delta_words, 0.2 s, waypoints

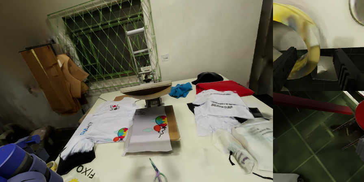R 558 877 -100, 44 80 42, 68 1 -73, 82. L -830 729 572, -10 100 3, -18 1 -98, 39. Base. Head 48 31. Camera 775, -10 42 90, 98 22 0

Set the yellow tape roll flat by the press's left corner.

R down 1 near 1 tipaway 0 L down 9 tipaway 0 open 1 B500500500 E500501
